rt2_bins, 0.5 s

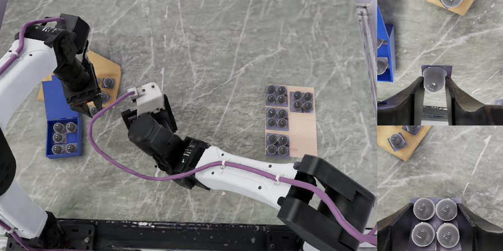R 287 93 105, 78 41 -47, 46 -89 -1, 50. L 309 228 88, 1 -5 -100, 35 -94 5, 23. Camera 15 -10 833, 33 0 -94, 3 -100 1

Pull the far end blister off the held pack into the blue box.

0 133 69 137 128 128 107 123 99 172 128 120 120 101 206
